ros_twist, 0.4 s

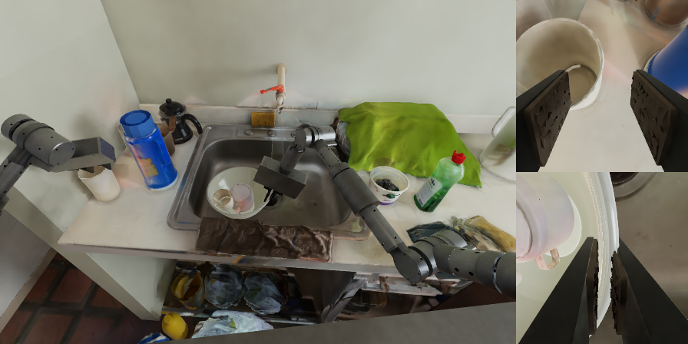R 620 -88 -19, 12 27 -95, -37 -88 -30, 6. L 653 417 155, 54 10 -83, 18 -98 0, 39. Base. Head -6 45. Camera 84 -7 657, 70 -6 -71, -9 -100 -1

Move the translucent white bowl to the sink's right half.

right_twist: {linear: {x: -0.002, y: -0.100, z: 0.010}, angular: {x: 0.02, y: -0.03, z: -0.34}}
right_gripper: {position: 0.000}
left_twist: {linear: {x: 0.000, y: 0.000, z: 0.000}, angular: {x: 0.00, y: 0.00, z: 0.00}}
left_gripper: {position: 0.040}
cmd_vel: {linear: {x: 0.000, y: 0.000}, angular: {z: 0.005}}
head: {pan: 0.00, tilt: 0.00}
